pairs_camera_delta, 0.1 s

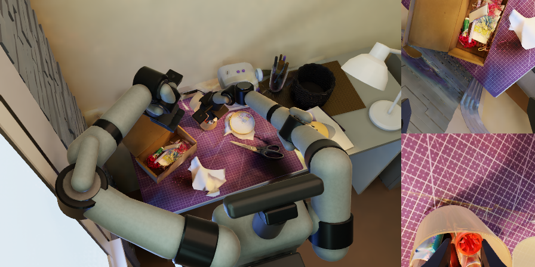R 20 -63 1477, -35 47 81, -70 -70 11, 22. L -119 -46 1072, -6 26 96, 89 46 -7, 89. Camera 1293, 0 -51 -86

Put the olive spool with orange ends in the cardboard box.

R: position x=-2 y=+0 z=+0 rotation rx=+0.1 ry=-0.4 rz=+0.2 grip=-1 | L: position x=+1 y=+2 z=+1
